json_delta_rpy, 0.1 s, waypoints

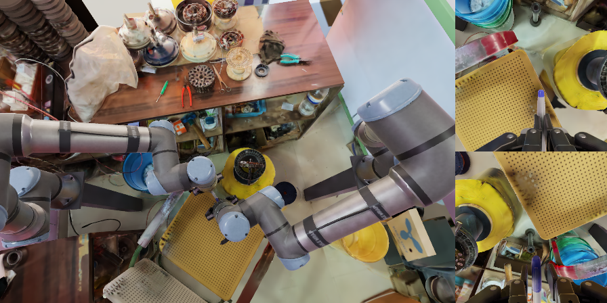R -97 5 59, 29 17 -94, -49 87 0, 26. L -30 41 62, 0 1 -100, 48 -88 -1, 7. Camera -178 -29 962, 31 -1 -95, -6 -100 0

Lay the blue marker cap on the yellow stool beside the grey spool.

{"right": {"position": {"x": 0.9, "y": -0.6, "z": -3.7}, "rotation": {"roll": -0.5, "pitch": -0.5, "yaw": 0.0}, "grip": 0.00}, "left": {"position": {"x": -0.7, "y": -0.1, "z": 0.1}, "rotation": {"roll": 0.0, "pitch": 0.0, "yaw": -0.1}, "grip": 0.00}}
